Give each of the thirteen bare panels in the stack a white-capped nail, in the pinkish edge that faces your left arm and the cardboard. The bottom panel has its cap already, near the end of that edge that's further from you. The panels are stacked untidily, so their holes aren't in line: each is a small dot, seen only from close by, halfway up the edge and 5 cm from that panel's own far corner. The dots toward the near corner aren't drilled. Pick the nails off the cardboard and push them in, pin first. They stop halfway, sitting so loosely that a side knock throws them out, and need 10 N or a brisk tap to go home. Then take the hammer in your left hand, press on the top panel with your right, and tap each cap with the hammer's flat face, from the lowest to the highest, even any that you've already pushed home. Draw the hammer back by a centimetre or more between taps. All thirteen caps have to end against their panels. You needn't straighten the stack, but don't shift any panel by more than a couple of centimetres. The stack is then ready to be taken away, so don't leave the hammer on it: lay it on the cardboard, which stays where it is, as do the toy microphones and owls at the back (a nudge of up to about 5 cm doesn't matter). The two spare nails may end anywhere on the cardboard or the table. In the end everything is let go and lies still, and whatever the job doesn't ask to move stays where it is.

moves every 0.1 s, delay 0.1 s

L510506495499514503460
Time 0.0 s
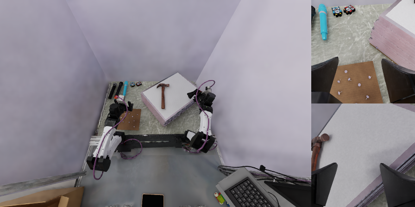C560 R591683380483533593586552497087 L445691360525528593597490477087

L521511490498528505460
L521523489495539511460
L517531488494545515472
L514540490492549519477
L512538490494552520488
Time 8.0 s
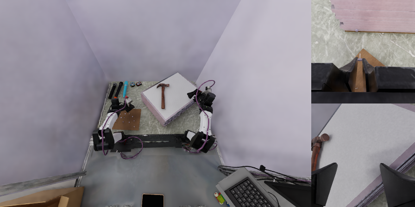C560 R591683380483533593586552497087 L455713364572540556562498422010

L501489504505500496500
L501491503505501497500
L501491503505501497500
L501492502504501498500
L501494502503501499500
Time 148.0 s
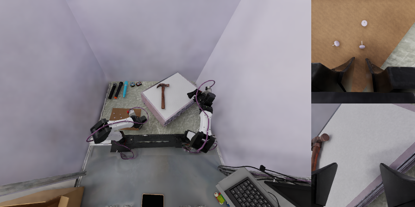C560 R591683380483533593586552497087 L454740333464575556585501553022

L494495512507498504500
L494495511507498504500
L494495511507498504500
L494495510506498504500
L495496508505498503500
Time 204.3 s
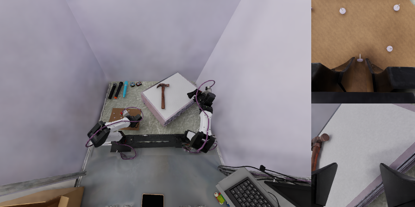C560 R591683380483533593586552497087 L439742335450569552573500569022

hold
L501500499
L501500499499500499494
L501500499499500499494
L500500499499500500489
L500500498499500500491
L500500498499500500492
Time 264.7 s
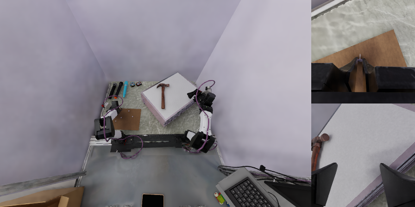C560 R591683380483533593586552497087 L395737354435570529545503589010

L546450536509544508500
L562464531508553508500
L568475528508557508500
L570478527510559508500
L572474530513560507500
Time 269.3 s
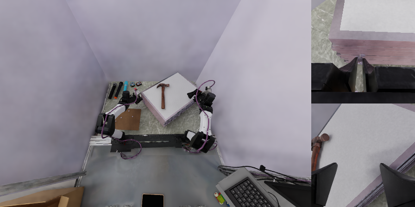C560 R591683380483533593586552497087 L474710385573535559562500422010

hold
hold
hold
hold
hold
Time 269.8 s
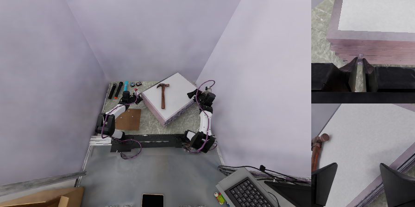C560 R591683380483533593586552497087 L474710384573535558562500422010

hold
hold
L500500502
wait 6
L500498501
L500498501
L500498501
L500498501
L500498501
L500498501
L500498501
L500498501
L500498501
hold
L500498501
L501497501
L501497501
L500498501
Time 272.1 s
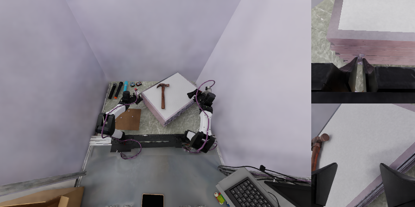C560 R591683380483533593586552497087 L474710385573535559563500422010

hold
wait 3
L502501501
L504501502
L504501502
L503500501
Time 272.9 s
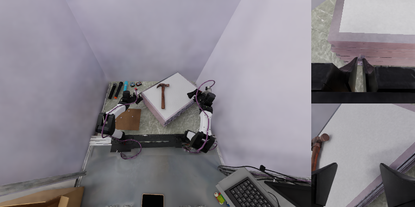C560 R591683380483533593586552497087 L475710385573535558562500422010

hold
hold
hold
L504500504500500500490
L509500507
L512500509
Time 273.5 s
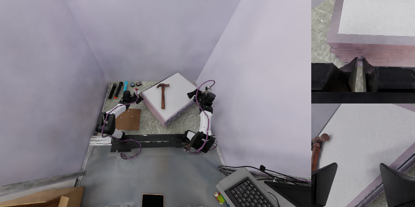C560 R591683380483533593586552497087 L476710386573535558562499422010

L512500509
L512500509
L509500507
L509500506
L509500506
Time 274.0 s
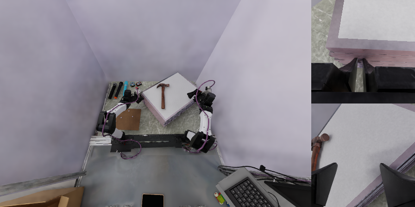C560 R591683380483533593586552497087 L477710387573537558563498422010

L509500506
L509500506
L509500506
L509500506
L509500506
L509500506
L509500506
L509500506
L509500506
L507500505503500500514
L505500503503500500510
L505500503503501500509
L508500500502503500500
L506499497502504499500
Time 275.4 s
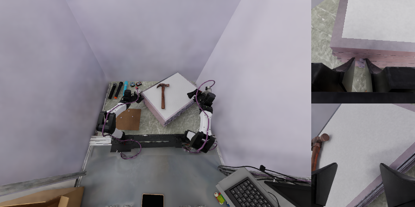C560 R591683380483533593586552497087 L476710388571537559564499423020

L504497494502505499500
L489497488501500502500
L473497482499495505500
L452504470492483511500
L435512461486473516500
L429524452478465519500
L428536447471462519500
L428545443465460517500
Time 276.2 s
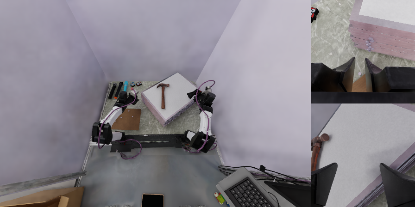C560 R591683380483533593586552497087 L459706378548550571582503443020

L427548440462459515500
L427545438460459512500
L430538439461459510500
L432529441463460506500
L435524443464462504500
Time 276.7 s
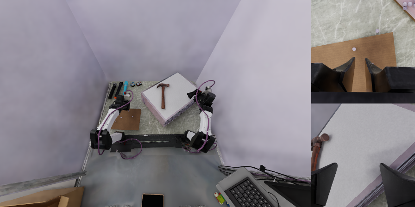C560 R591683380483533593586552497087 L435719360509582556599499486020

L437526442463462500500
L439527440462463497500
L443527444465465494500
L445525449469466492500
L460527463478475493500
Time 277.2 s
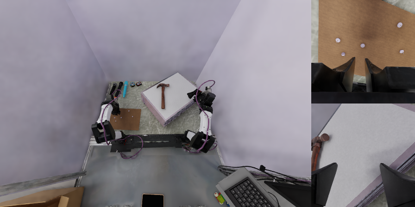C560 R591683380483533593586552497087 L410728344494598519594499535020

L473529475486483495500
L491528481491493496500
L501528484493497497500
L506525482493499497500
L507521480492499496500
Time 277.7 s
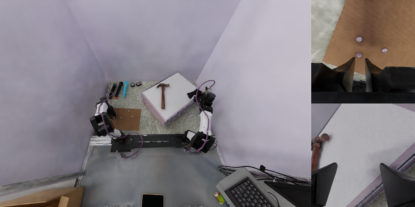C560 R591683380483533593586552497087 L403736340496600507588500548020

L506514484494499497500
L505510485495499498500
L505508485495499498500
L505508485495499498500
L505507485495499498500
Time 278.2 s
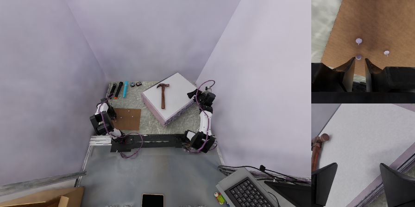C560 R591683380483533593586552497087 L403738339496600506588500548020

L505507485495499498500
L505506486496499498500
L503504490497499498500
L501501494
L500499498
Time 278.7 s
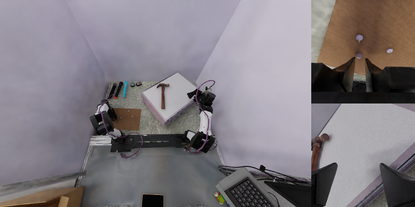C560 R591683380483533593586552497087 L405740336498600503587500549020

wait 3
L500504499
L500510498
L500511498
L500512499
L498509503
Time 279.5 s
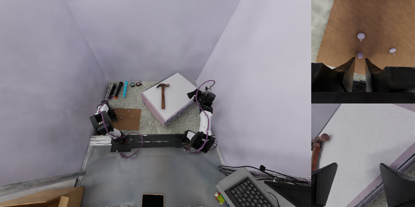C560 R591683380483533593586552497087 L405742334499600501587500549020

L497506505
L498505504
L498504503
L499504502
L499503502
